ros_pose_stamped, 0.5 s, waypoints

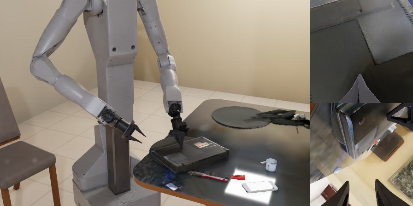R 538 -112 117, 71 54 -45, -7 69 72, 35. L 610 84 50, 66 -21 -72, -33 -94 -2, 0. Base. Camera 1964 -911 907, -80 49 -34, 52 85 0
right_pose: {position: {x: 0.5377, y: -0.1123, z: 0.1166}, orientation: {x: 0.123, y: 0.843, z: 0.371, w: 0.369}}
right_gripper: {position: 0.0349}
left_pose: {position: {x: 0.6104, y: 0.0839, z: 0.0503}, orientation: {x: 0.914, y: -0.160, z: 0.370, w: 0.052}}
left_gripper: {position: 0.0000}
base: {forward: 0.0000, left: 0.0000, turn_left: 0.000}

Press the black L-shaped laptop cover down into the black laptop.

right_pose: {position: {x: 0.5373, y: -0.1127, z: 0.1156}, orientation: {x: 0.122, y: 0.844, z: 0.369, w: 0.369}}
right_gripper: {position: 0.0358}
left_pose: {position: {x: 0.6074, y: 0.0854, z: 0.0473}, orientation: {x: 0.916, y: -0.159, z: 0.364, w: 0.053}}
base: {forward: -0.0002, left: -0.0001, turn_left: 0.000}
